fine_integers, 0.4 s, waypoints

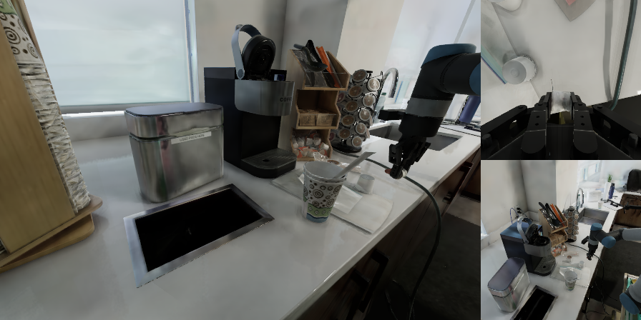R 407 -157 75, 1 0 -100, -25 -97 0, 24. Camera 279 493 305, 74 -54 -40, -58 -81 3
40691,-15745,7544,31132,-4009,104,2382

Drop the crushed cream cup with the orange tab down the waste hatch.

50320,-935,14589,30572,-6050,740,2395
